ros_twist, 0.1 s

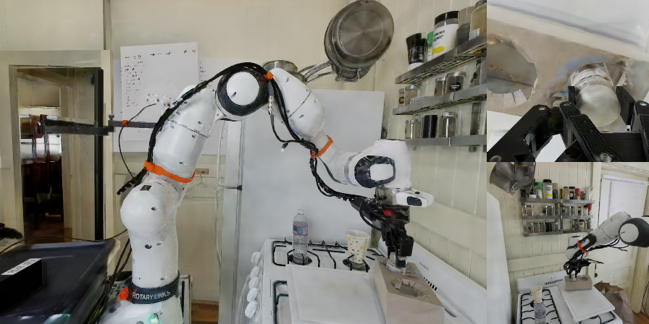R 664 -70 143, 13 -4 -99, 33 94 0, 44. Camera 76 -618 456, 22 97 -8, 97 -22 5

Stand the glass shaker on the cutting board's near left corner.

twist: {linear: {x: 0.022, y: 0.007, z: 0.152}, angular: {x: 0.00, y: 0.00, z: 0.00}}
gripper: {position: 0.004}
